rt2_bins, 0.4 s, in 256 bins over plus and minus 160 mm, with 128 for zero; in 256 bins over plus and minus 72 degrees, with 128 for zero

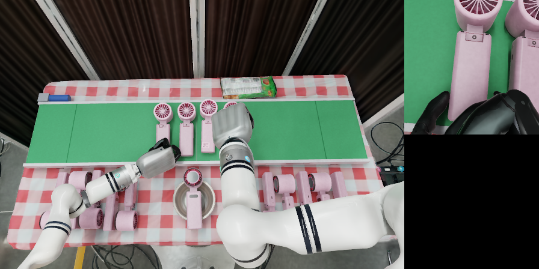R 431 -74 289, -9 7 -99, 96 26 -7, 44, tips -30 95 116, -47 129 134, -42 84 79, -49 82 58, -69 84 49. L 481 128 73, 55 1 -84, 13 -99 7, 53, tips 18 91 122, 37 133 140, 40 86 94, 46 86 65, 62 90 52. Camera 209 -6 889, 37 1 -93, 3 -100 0

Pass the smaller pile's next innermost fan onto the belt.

0 128 128 128 128 128 128 133 128 128 128 128 128 128 128 128 128 128 128 128 128 128 128 100 142 157 133 143 127 134 128 128 128 128 128 128 128 128 128 128 128 128 128 128 128
